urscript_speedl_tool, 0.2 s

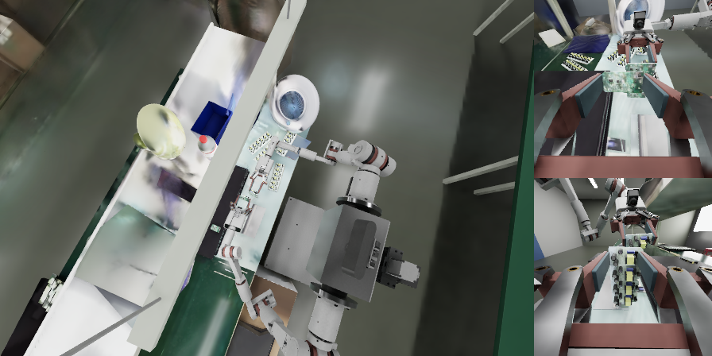R -62 1242 242, -36 0 -93, -93 0 36, 41. L -117 1219 186, 23 53 82, 95 6 -31, 53. Camera 1418, 0 97 24, 100 0 0

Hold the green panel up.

speedl(in_tool([0.000, 0.000, 0.000, 0.00, 0.00, 0.00]), a=5) # right
rq_move(255) # right
speedl(in_tool([-0.200, -0.119, -0.049, 0.40, -1.14, 0.34]), a=5) # left
rq_move(216) # left
